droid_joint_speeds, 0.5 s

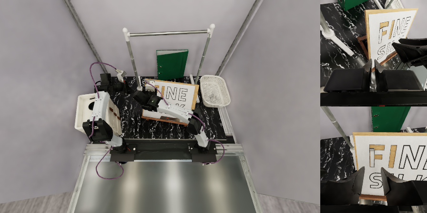R joints 64 119 118 -44 63 44, 345 79 277, 94 -11 -31, -12 -99 -4, 42. L joints 6 87 84 -44 52 9, 363 218 280, 51 -73 -45, -57 -68 46, 4. Camera -175 0 959, 51 2 -86, 0 -100 -2

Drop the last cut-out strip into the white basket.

[-0.11, 0.12, 0.08, 0.21, -0.08, -0.19, 0.50, 0.00, 0.00, -0.01, 0.00, 0.01, 0.00, 0.95]
